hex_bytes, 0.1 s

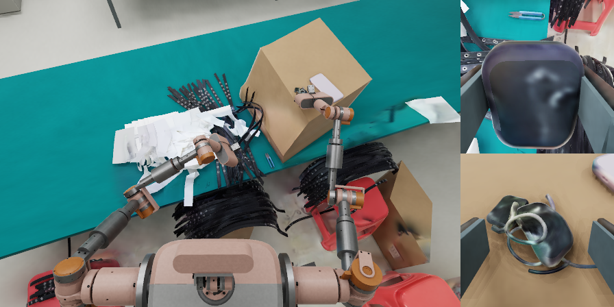R 373 1036 880, -9 57 82, 99 -1 11, 60. L 47 1129 589, 50 84 23, 42 0 -91, 48. Camera 1419, 1 88 47, 100 -2 0

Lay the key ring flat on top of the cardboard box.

7E27C772880B8077E6000800800800800800800F77
